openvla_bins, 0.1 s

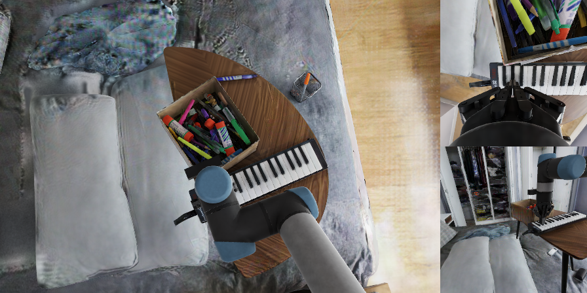R -15 145 1037, 0 24 97, 92 -38 10, 1. Camera 1106, 0 -24 -97

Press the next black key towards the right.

128 128 128 128 128 128 1
